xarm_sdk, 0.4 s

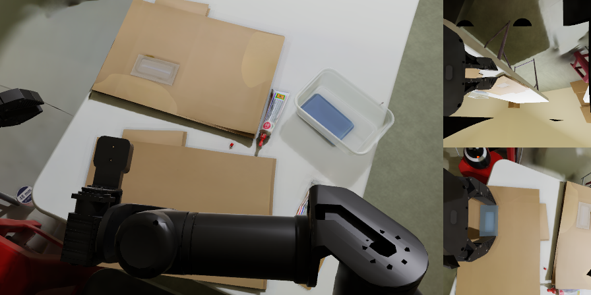R 266 121 7, 18 8 -98, 27 -96 -3, 93. L 384 388 71, 72 -44 -53, 45 -28 85, 19. Camera 209 -76 767, 31 13 -94, 39 -92 0
right.set_servo_cartesian([266.4, 120.8, 6.7, -178.0, -11.0, 15.2])
right.set_gripper_position(736)
left.set_servo_cartesian([384.2, 387.8, 71.3, 121.9, -0.4, 58.3])
left.set_gripper_position(150)

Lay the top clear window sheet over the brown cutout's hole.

right.set_servo_cartesian([267.8, 120.7, 7.0, -178.1, -11.0, 15.3])
right.set_gripper_position(850)
left.set_servo_cartesian([384.3, 387.9, 71.4, 121.9, -0.3, 58.3])
left.set_gripper_position(161)
